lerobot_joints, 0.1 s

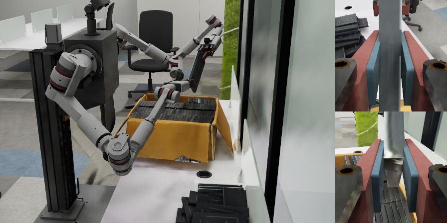R joints 153 -54 -141 -113 83 35 -9, 439 12 436, 34 93 -11, 94 -33 7, 13. L joints -143 -69 110 -91 -110 98 51, 485 157 510, -30 -89 -35, -94 34 -7, 13. Camera 519 -1712 919, -10 93 -34, 99 10 0
{"right_j1.pos": 152.7, "right_j2.pos": -54.1, "right_j3.pos": -140.6, "right_j4.pos": -113.5, "right_j5.pos": 83.0, "right_j6.pos": 34.9, "right_j7.pos": -9.4, "right_grip.pos": 16, "left_j1.pos": -143.4, "left_j2.pos": -69.3, "left_j3.pos": 110.1, "left_j4.pos": -91.1, "left_j5.pos": -110.2, "left_j6.pos": 98.1, "left_j7.pos": 50.8, "left_grip.pos": 16}

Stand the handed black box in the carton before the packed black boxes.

{"right_j1.pos": 152.7, "right_j2.pos": -54.1, "right_j3.pos": -140.6, "right_j4.pos": -113.5, "right_j5.pos": 83.0, "right_j6.pos": 34.9, "right_j7.pos": -9.4, "right_grip.pos": 11, "left_j1.pos": -143.4, "left_j2.pos": -69.3, "left_j3.pos": 110.1, "left_j4.pos": -91.1, "left_j5.pos": -110.2, "left_j6.pos": 98.1, "left_j7.pos": 50.8, "left_grip.pos": 7}
